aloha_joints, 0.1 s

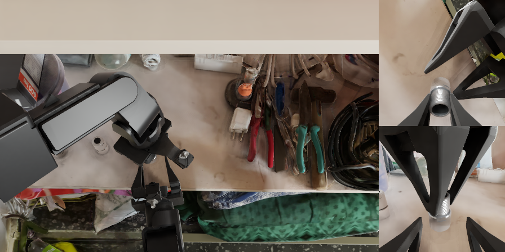R joints -5 1 26 -71 -6 -14 -15, 484 -61 44, 99 17 0, 17 -99 1, 50. L joints 68 8 -85 34 20 -72 -38, 499 -54 72, 0 0 -100, -85 53 0, 21. Camera 241 -154 728, 44 2 -90, 1 -100 -2
[1.182, 0.138, -1.475, 0.587, 0.346, -1.265, -0.662, 0.21, -0.091, 0.013, 0.447, -1.241, -0.109, -0.252, -0.263, 0.50]

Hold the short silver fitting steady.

[1.182, 0.138, -1.475, 0.587, 0.346, -1.265, -0.662, 0.00, -0.119, -0.005, 0.443, -1.208, -0.118, -0.247, -0.267, 0.50]
